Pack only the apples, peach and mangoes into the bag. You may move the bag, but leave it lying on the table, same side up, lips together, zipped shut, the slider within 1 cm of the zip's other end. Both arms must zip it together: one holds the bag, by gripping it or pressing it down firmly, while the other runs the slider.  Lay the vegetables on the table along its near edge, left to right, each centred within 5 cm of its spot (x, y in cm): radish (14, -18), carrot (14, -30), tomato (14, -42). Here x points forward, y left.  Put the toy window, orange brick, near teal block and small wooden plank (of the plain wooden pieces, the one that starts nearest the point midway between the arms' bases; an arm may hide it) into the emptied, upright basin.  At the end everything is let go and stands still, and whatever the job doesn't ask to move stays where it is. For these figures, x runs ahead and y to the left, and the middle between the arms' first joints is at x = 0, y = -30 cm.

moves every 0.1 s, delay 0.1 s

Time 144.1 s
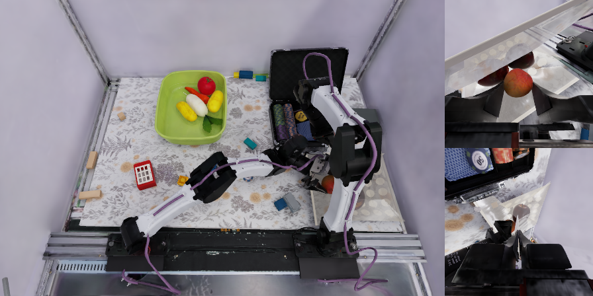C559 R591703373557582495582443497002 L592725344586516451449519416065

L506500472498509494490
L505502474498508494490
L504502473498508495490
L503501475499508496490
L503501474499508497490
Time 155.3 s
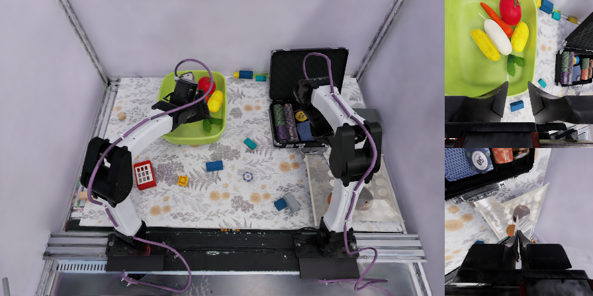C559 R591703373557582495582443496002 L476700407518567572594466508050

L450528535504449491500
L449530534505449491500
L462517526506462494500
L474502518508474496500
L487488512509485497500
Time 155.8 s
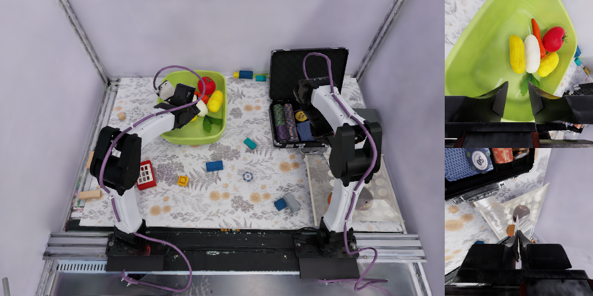C559 R591703373557582495582443496002 L460713415484569571575462553050

L492483510509490498500
L493484509507493499500
L494485508507494499500
L495486506506496500500
L498488505505498500500
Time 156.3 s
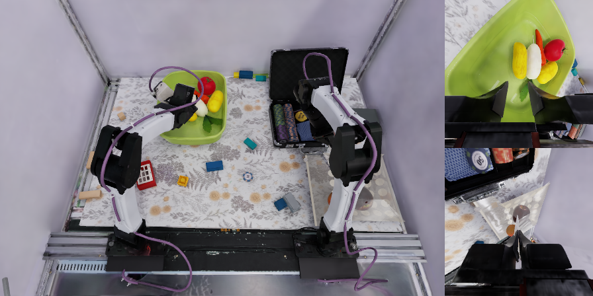C559 R591703373557582495582443496002 L458712417479566572570459559050

L499490502503499500500
L499492501
L500493500
L500494500
L501495499
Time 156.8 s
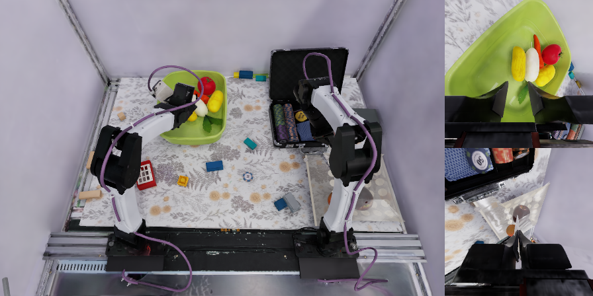C559 R591703373557582495582443496002 L457711418477564574569457559050

L501497499
hold
hold
L500502499
L501502499
L501502499
L501502499
L500502500
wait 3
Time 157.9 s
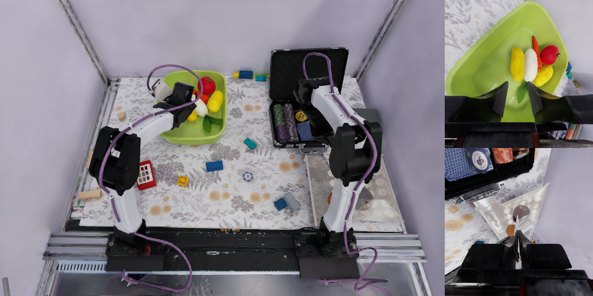C559 R591703373557582495582443496002 L457709418477563574568456558050

hold
L503514508497501499514
L504527516495501499514
L505537522493502499511
L504549521492501500500
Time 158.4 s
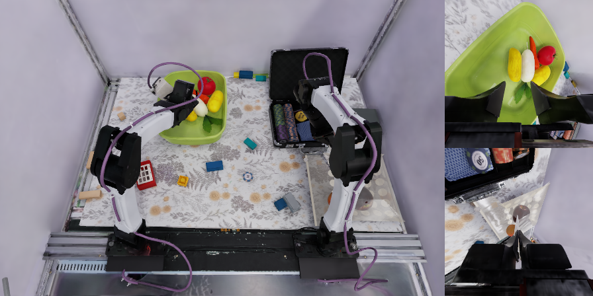C559 R591703373557582495582443496002 L459709421478563575568455558063

L503549516492501501500
L504539513495501500500
L505525511
L504520510
L503519510
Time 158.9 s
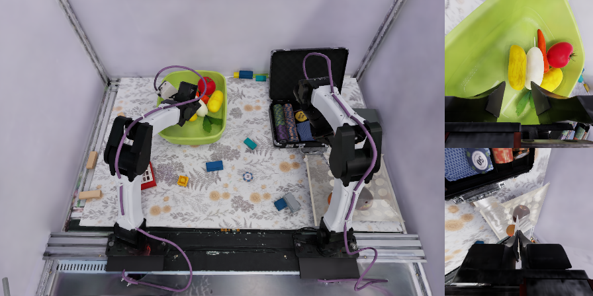C559 R591703373557582495582443496002 L459721426478568570569460561063

L502521510
L502522509
L502522508
L502520508
L502520509
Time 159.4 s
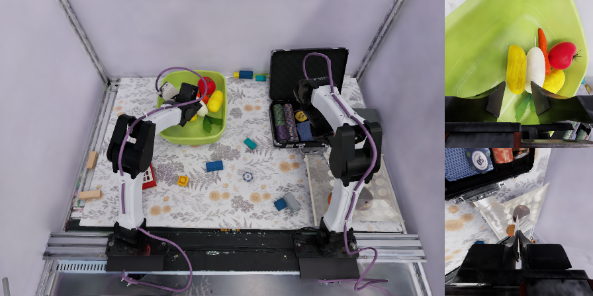C559 R591703373557582495582443496002 L460725428478568570568459561063

L502519508
L501518506
L500517503
L500517502
L500517501
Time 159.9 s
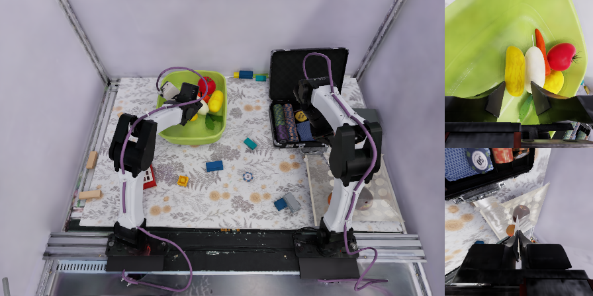C559 R591703373557582495582443496002 L460725430479567571568458560063

L499516501
L499514499497501501500
L499512496497501501500
L500509495497501502500
L501503496
